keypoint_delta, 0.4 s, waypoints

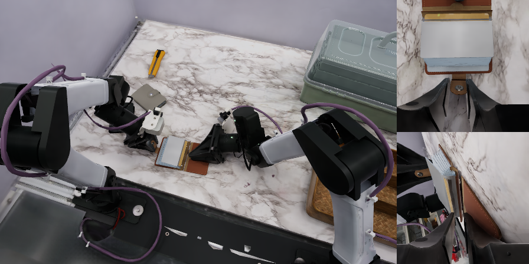R -18 697 348, -89 41 19, 39 91 -11, 12. L -139 675 368, 72 67 -18, -23 -1 -97, 20. Camera 714, -1 85 52, 100 1 0

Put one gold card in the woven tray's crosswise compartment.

R500497499497491503499500502 L500500500503500508499500492
